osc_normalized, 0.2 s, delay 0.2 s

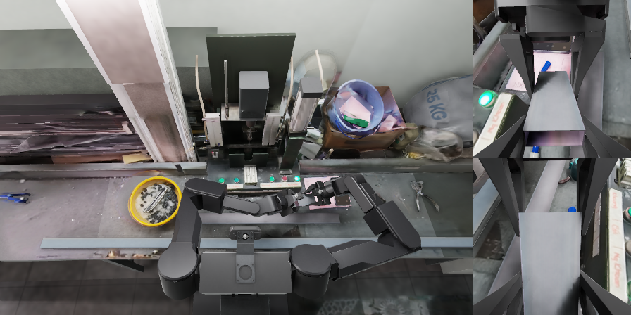R 322 -288 120, -10 75 -66, 96 25 14, 49. L 306 -241 144, 29 -79 -55, -96 -25 -15, 49. Camera -89 24 1266, 48 0 -88, -1 -100 0

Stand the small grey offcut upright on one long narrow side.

[0.007, 0.000, -0.004, -0.005, -0.010, -0.007, -0.45, 0.001, -0.001, -0.004, 0.003, 0.000, 0.000, 0.85]
